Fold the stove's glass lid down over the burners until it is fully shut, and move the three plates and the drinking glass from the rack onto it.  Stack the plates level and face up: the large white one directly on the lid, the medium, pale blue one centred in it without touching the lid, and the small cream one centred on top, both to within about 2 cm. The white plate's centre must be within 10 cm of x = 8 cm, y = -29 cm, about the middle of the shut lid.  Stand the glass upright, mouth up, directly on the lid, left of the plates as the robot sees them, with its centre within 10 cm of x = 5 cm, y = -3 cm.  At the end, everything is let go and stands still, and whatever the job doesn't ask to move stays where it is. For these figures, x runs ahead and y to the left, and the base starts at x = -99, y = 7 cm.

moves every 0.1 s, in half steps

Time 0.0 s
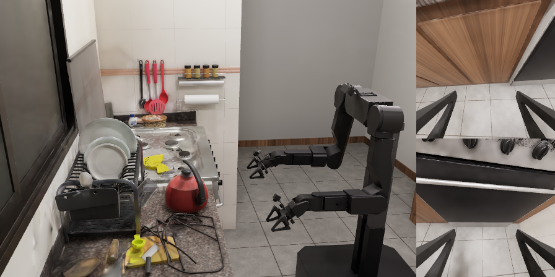C520 R559748785416554503495487599099e676724797 L568750649418556486492513599099e686724652

R498480502504498500460 L500478494502502500460
R491456509508496501460 L501456486502504502460
R485412511514492505460 L498410474502508506460
R481384519522490505475 L497382458503510508475
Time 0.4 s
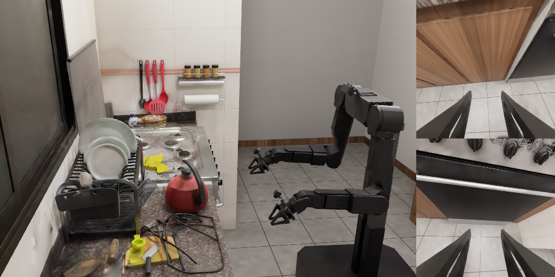C520 R560743784418557502490482598045e675723800 L570743649420559493498509600046e686723649

R471358520525488512491 L496362448501510512492
R467348516525486514500 L493358451501510512500
R475356516523486512500 L491356457501510512500
R477360516523488510500 L493360457501510510500
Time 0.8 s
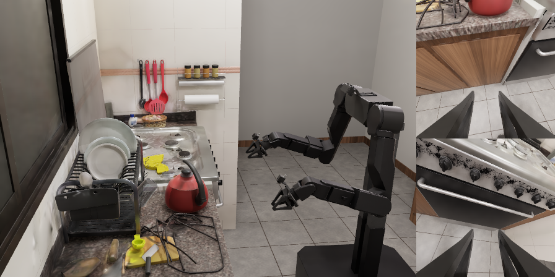C520 R556719787416554503481465592040e666719809 L570720643418558503506504600040e683719638

R475360514523488510500 L495360460501510510500
R475358510521486511500 L495360462501508510500
R477360512521486509500 L494360470501508508500
R479362517524488508500 L492360475502508506500
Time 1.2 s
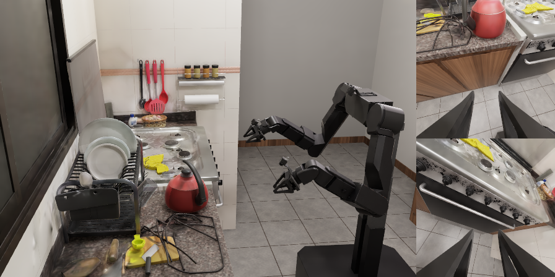C520 R552696788415553502472452583040e654711817 L569697638419557512514500599040e674712629

R475362514523488510500 L491358481502508504500
R473362512521488509500 L491360485502508502500
R473368510522490505500 L491362491504506500500e435416427
R469368512522490505500 L490364497504506496500e437402424
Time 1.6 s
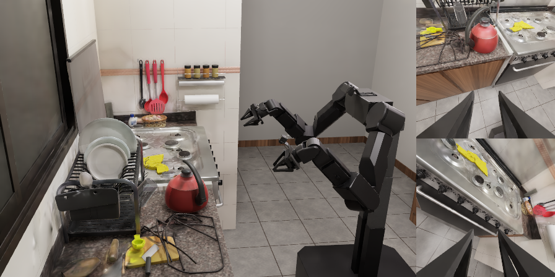C520 R547672788413550501466439571040e639697824 L567672636421559520519492598040e661699619

R465372512520490503500 L494372506495508492500
R461380517520492501500 L485368517502508494500
R457382515520494499500e433378538 L484380523501508488500e464326407
R457384517520494497500e441368538 L488384505495502484500e476308414
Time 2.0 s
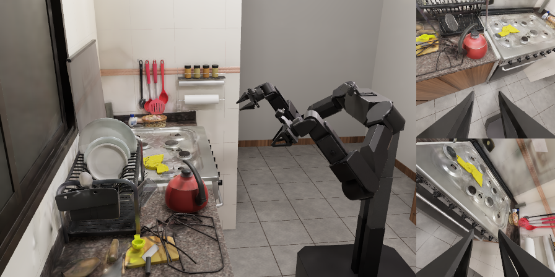C520 R541650787413550499459430558040e624678828 L566647642428564528526487596040e650672603

R452386523524496498500 L484386507497500484500
R451388517520496497500 L481386517501502482500
R447394507516494495500e456368503 L478390523503504482500e477326490
R446390504516494495500e464358500 L480384507501498484500
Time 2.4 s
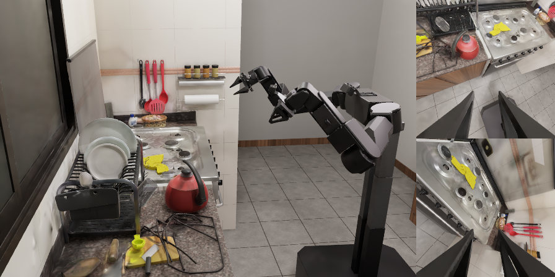C520 R532629787414551501454422543040e614654829 L564625649439572533529482594040e645637598

R445392514520498493500 L480388501501496484500
R445392520516500493500 L477396511505498482500e496350526
R450410505511498493500 L482438507503498490500
R457422489508496495500e488388469 L484474493
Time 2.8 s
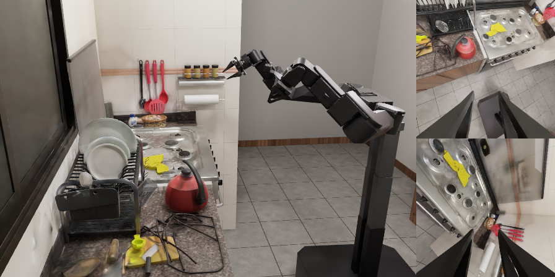C520 R522609787416553503450419531040e609630825 L562607652445577534528478594040e644613601

R462432498510496495500e498392472 L493508491
R477454515508502497500 L494506494e516474497
R476450506504502498500 L494504494e522466497
R470442498510498497500 L499496482496494502500
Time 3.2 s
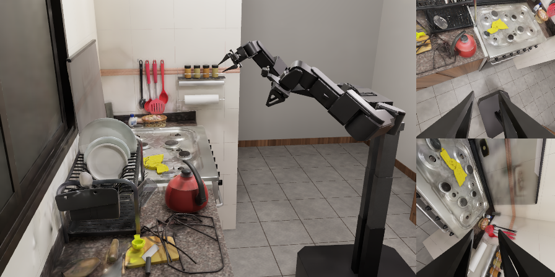C520 R517601788417555505447418523040e609615821 L561611651447578533527479594040e646610601

R464428494510498495500 L501488490
R482436493 L500494500
R482446503504502496500 Le520464501
R471448508508498495500 Le524458502
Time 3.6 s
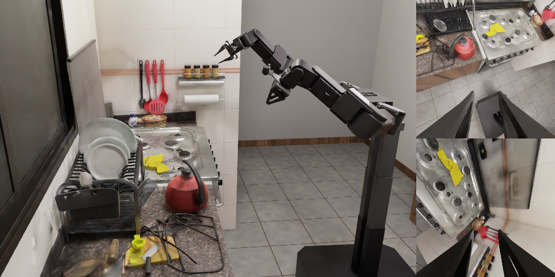C520 R511590787417556504445418515040e610598809 L561609652446577534527477594040e647608601

R470446506509502493500 L501500490
R488434497506504498500 L498504500
R494476506506508496500 L498504504
R494502524502512496500 L500504504e516466501
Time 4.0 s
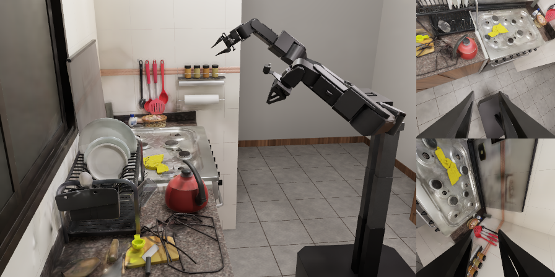C520 R508580783417556505445417509040e616577788 L561609651445576534527477594040e649605601

R494504530500508496500e493494520 Le518458499
R496494524e494490528 L503498490
R497480512 L506486502
R494480504502498502500 L505486510e508462503
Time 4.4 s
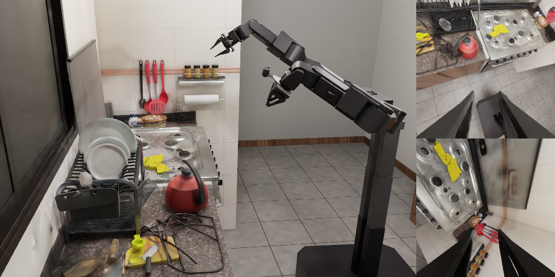C520 R507581786418557506443418511040e615577789 L560610649445576533525477594040e652602600

R494478500e499474488 L507486513e510460503
R499478508 L506492504
R500472498 L508494507
R496482500502500500500 L508492507
